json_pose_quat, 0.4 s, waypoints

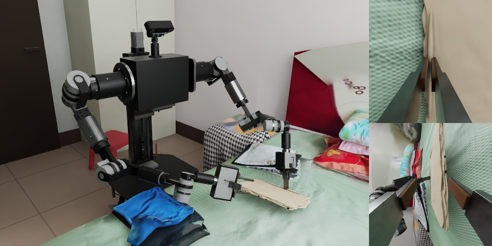R 712 39 100, 43 85 -31, 8 -38 -92, 50. L 754 273 27, 33 -33 -88, 7 -92 37, 5. Base. Camera 1386 -880 798, -73 60 -34, 63 77 0
{"right": {"position": [0.712, 0.039, 0.100], "rotation": [0.549, -0.806, 0.088, -0.205], "gripper": 0.050}, "left": {"position": [0.754, 0.273, 0.027], "rotation": [0.181, 0.968, 0.068, 0.159], "gripper": 0.005}, "base": [0.000, 0.000, 0.000]}

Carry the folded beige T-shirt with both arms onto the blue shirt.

{"right": {"position": [0.723, 0.061, 0.092], "rotation": [0.551, -0.804, 0.082, -0.208], "gripper": 0.049}, "left": {"position": [0.754, 0.277, 0.026], "rotation": [0.250, 0.952, 0.076, 0.161], "gripper": 0.000}}
